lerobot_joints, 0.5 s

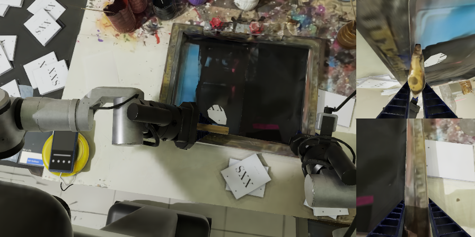R joints 8 -59 10 -95 -50 32 -80, 351 -459 22, 61 1 -79, 1 -100 0, 39. L joints -59 19 -74 -85 49 42 -79, 316 -178 58, 15 -57 -81, 99 2 17, 21. Camera 175 -177 875, 19 10 -98, 16 -98 -7
{"right_j1.pos": 8.0, "right_j2.pos": -59.0, "right_j3.pos": 9.6, "right_j4.pos": -95.1, "right_j5.pos": -50.1, "right_j6.pos": 32.4, "right_j7.pos": -80.3, "right_grip.pos": 38, "left_j1.pos": -59.1, "left_j2.pos": 19.3, "left_j3.pos": -74.1, "left_j4.pos": -85.4, "left_j5.pos": 48.7, "left_j6.pos": 41.7, "left_j7.pos": -79.3, "left_grip.pos": 20}

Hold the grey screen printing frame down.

{"right_j1.pos": 7.0, "right_j2.pos": -58.0, "right_j3.pos": 9.8, "right_j4.pos": -93.7, "right_j5.pos": -50.5, "right_j6.pos": 32.0, "right_j7.pos": -81.5, "right_grip.pos": 32, "left_j1.pos": -59.4, "left_j2.pos": 23.5, "left_j3.pos": -71.9, "left_j4.pos": -95.9, "left_j5.pos": 42.7, "left_j6.pos": 47.4, "left_j7.pos": -86.6, "left_grip.pos": 0}
